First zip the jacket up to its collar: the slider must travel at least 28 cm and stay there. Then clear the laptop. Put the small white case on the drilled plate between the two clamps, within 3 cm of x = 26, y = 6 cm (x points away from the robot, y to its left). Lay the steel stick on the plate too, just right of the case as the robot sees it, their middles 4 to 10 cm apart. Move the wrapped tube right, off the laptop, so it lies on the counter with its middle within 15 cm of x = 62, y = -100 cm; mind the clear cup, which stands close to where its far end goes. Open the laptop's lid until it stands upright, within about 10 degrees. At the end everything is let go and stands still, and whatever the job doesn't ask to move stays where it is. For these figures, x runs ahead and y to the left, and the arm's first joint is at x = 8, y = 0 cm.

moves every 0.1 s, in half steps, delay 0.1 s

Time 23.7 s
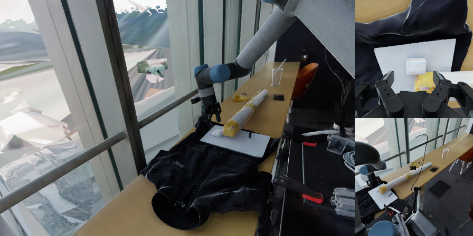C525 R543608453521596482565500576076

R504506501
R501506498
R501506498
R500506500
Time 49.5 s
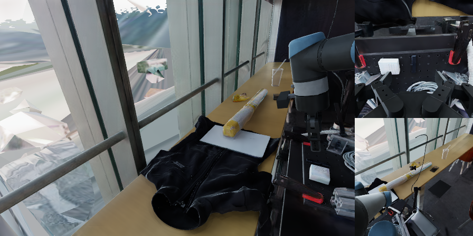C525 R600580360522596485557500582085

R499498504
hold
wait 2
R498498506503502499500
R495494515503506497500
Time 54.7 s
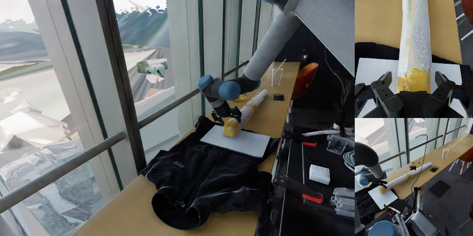C525 R566611458549585517578466447085

R513514500
R513512500
R510514501
R510512501
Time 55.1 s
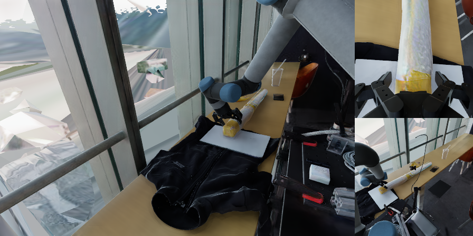C525 R567613458549585517578466447085

R510510501
R510508501
R509506499
R507504498500500500460
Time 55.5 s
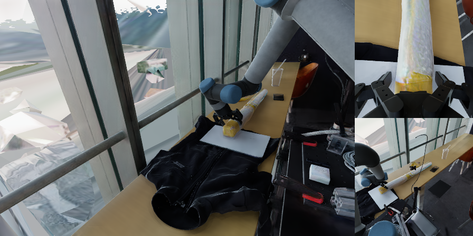C525 R568614459549585517578466447085

R507502498500500500460
R506502500500500500460
R507502498498502499460
R505502497498502499460
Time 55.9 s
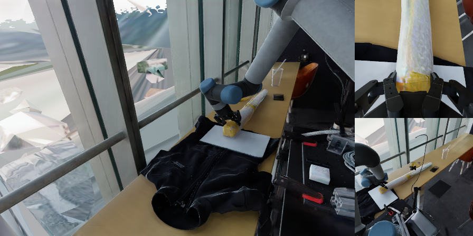C525 R568614459549585518578466447056

R503502497498500499460
R503502497500500500460
R503502497500500500460
R503504497
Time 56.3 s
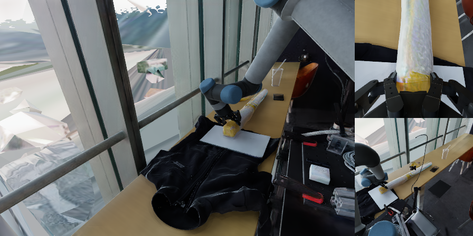C525 R569614459549585517577466447055

R503504497
R503502497
R503502497
R503498497
R503492497
R503486497
R503480499
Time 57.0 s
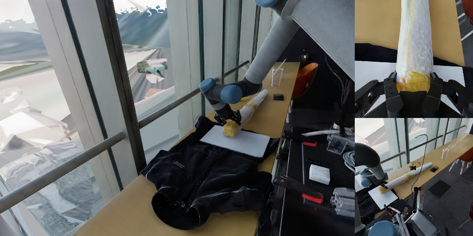C525 R569614459550585517577466447055

R502482501
R502488501
R502492501
R502492501
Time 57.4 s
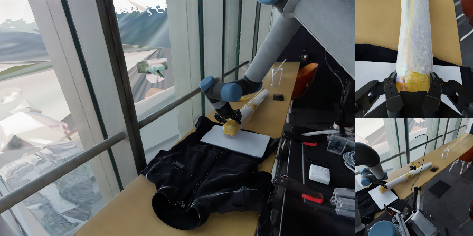C525 R569612458550585517577466447055

R501492503
R501494503
R499494502
hold
hold
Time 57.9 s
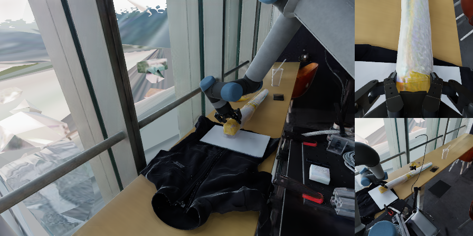C525 R569611458549585517577466447055

R503500503
R504500506
R508500513
R511500517
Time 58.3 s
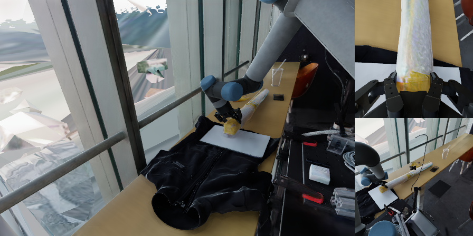C525 R570611459549585517577466447055

R515500524
R516502527
R518502529500498500490
R518504527
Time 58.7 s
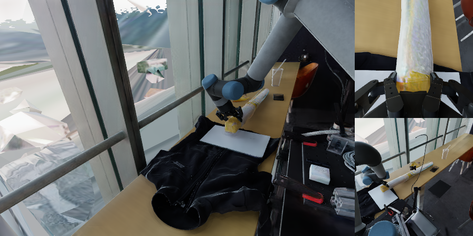C525 R572611463549585517577466446055

R518504527
R518504529501498498490
R518504529
R516504527
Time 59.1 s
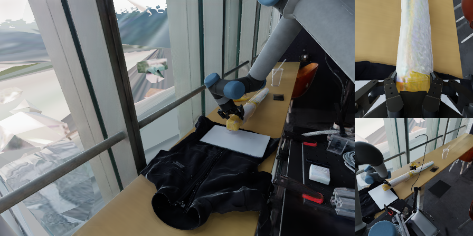C525 R575610467549585518578466447055

R516504527
R518504529498498499490
R519504532
R518504529
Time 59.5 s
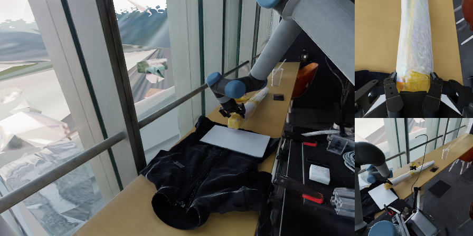C525 R579610472549585518578466448055

R516506527
R516506527500498500490
R518506529
R516504527
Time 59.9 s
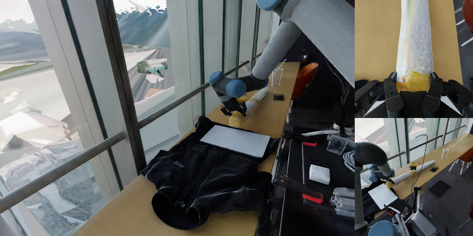C525 R582610477549585518579466449055

R516504527
R518504527500498500490
R519506530
R516506527
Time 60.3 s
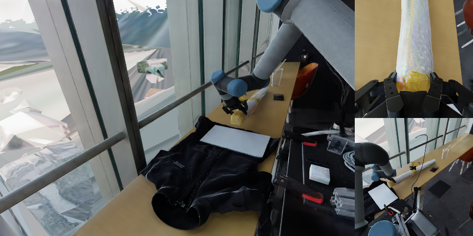C525 R585610481549585519579466449055

R516506529
R516504529500498500490
R519504530
R516504527
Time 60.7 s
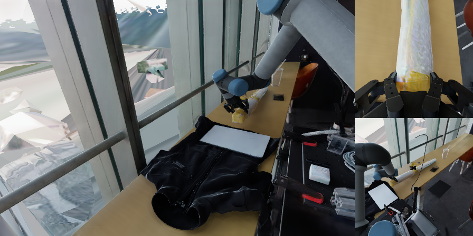C525 R588610486549585519579466450055

R516506527
R516508527500498500490
R518508527
R518508527
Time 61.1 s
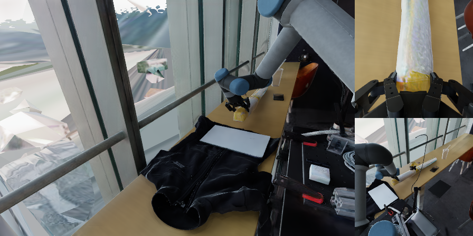C525 R591610490549585520580466450055

R516506529
R518508529
R518506529
R518508527498498499490
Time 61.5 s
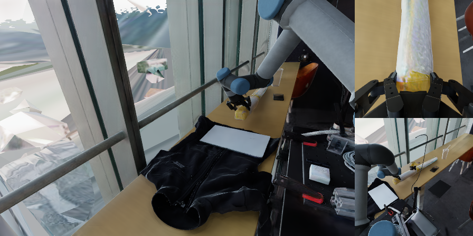C525 R595610495548585520580466450055

R516506527
R518508527
R518508529
R518508527
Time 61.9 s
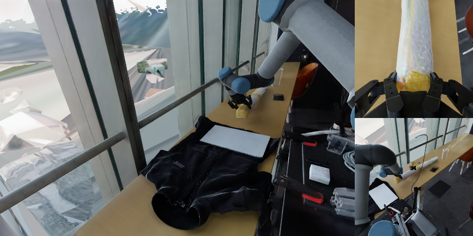C525 R598610500548585520580466451055

R516508527
R518508527
R518508529500498500490
R518508527
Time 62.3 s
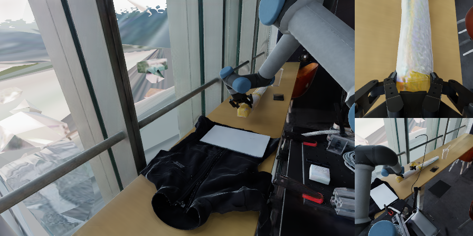C525 R601610505548585520580466451055

R517508525
R518508527
R518508529
R518508527
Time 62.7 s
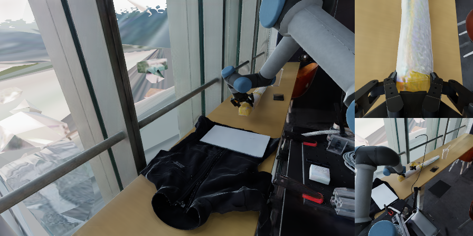C525 R604611510548585520581466452055

R516508527
R518508527500498500490
R518508529
R519508525
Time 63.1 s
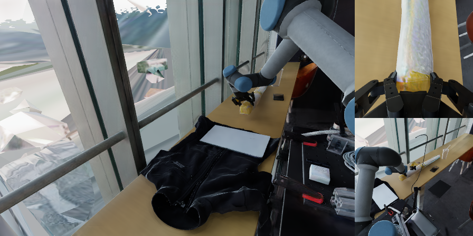C525 R608611514548585521581466452055

R514514522
R509520516
R505520510
R504518508
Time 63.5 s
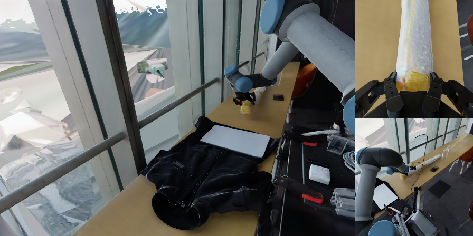C525 R610612518548585521581466452055

R503514505
R502512507
R501510504498498499530
R501508503498498499530
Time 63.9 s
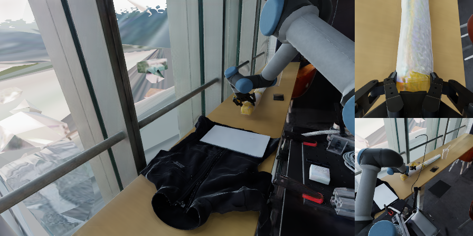C525 R611613519548585521581466452055

R500508500498500499530
R500508500500500500523
R500508500500500500511
R498506499
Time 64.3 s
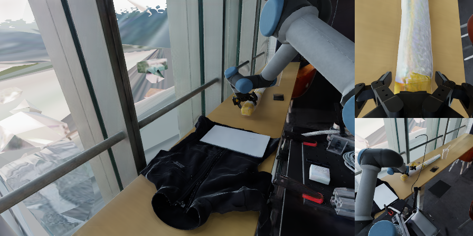C525 R611614519548585521581466452085

R499504497
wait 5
R494496498
R491488497
R487480494
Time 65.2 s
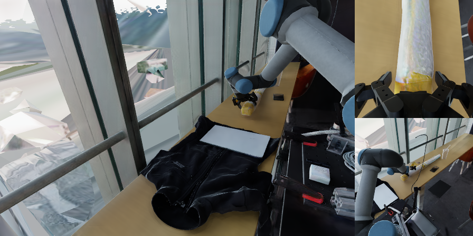C525 R610614519548585521581466453085

R487472496
R485468495
R485466495
R485466495
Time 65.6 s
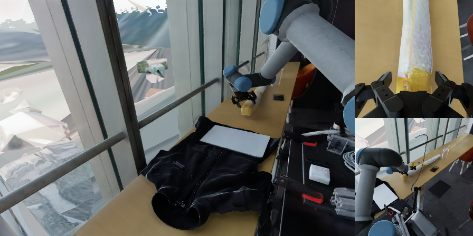C525 R608611518548585520581465453085

R485466495
R484466497
R485466495
R485464495
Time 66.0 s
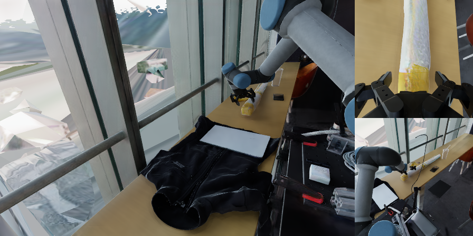C525 R606607516548585520581465453085

R483464494
R488472498
R494482500
R499490502
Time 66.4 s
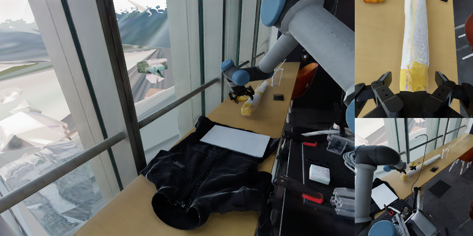C525 R604603516548585520581465453085

R499490502
R499490502
R500492500
R500496500
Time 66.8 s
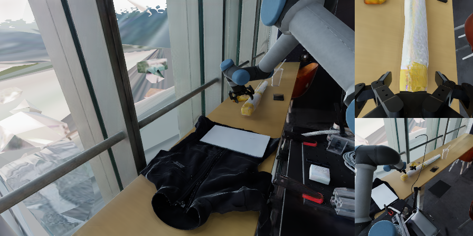C525 R604602516548585521581466453085

hold
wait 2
R486502491498494499500
R450510460494482498500
R403520412487462496500
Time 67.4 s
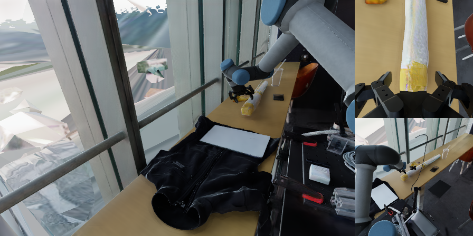C525 R602602514548585521582465455085

R363528361481442494500
R345530316475426492500
R343530278474416489500
R357526249473408487500
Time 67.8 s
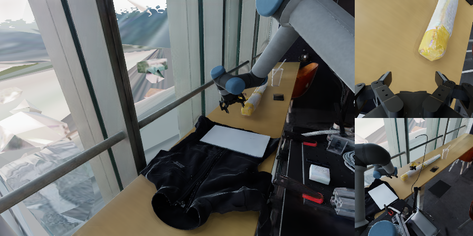C525 R579607488543586527590458492085

R382522236474406485500
R414514236476410483500
R446508256478418484500
R472500290482428485500
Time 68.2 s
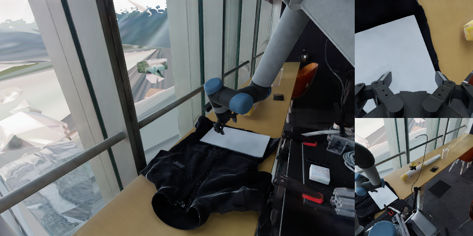C525 R558611441533587535574453548085

R489498338487444489500
R499498398492466493500
R501500454497486497500
R499500489
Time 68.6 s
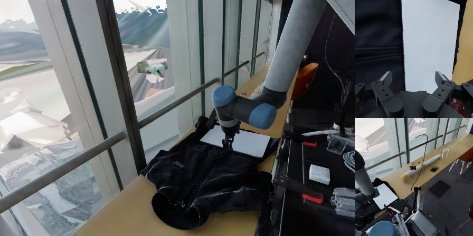C525 R556610414527588538551453572085

hold
hold
hold
R501510503500500500460
R503518505500500500460
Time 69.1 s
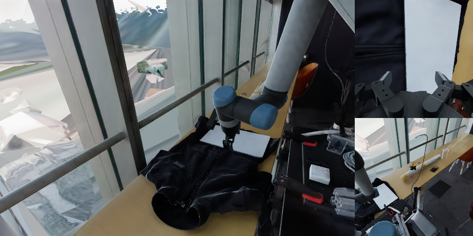C525 R556610414527588538550453572084

R504524508500500500460
R504524508500500500461
R504524508500502500476
R504526508500502500487
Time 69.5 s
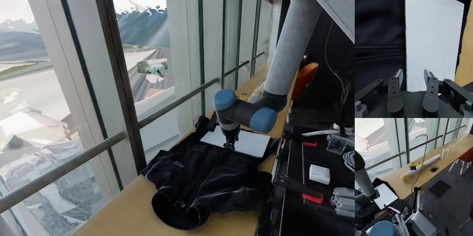C525 R557613414527588539550453572036

R503524510
R505524510
R504520508
R504518506
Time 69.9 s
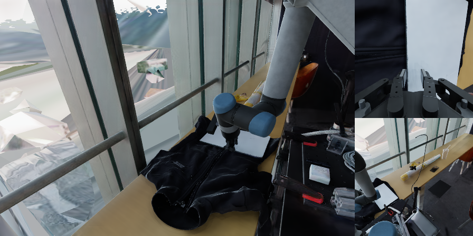C525 R557617416527588539551453572029

R503512505
R504510506
R504508506
R506508506
